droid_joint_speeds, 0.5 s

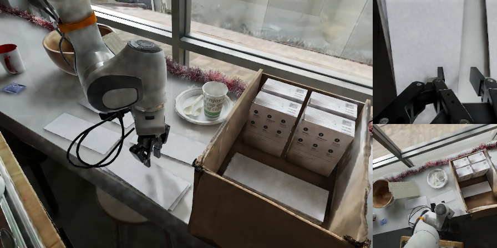R joints -16 23 -3 -148 -3 170 64, 394 -141 33, -4 -1 -100, 98 20 -5, 40. Camera 134 -542 603, 52 53 -68, 73 -69 2

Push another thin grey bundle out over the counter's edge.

[0.00, 0.10, 0.00, 0.03, 0.00, 0.07, 0.00, 0.55]
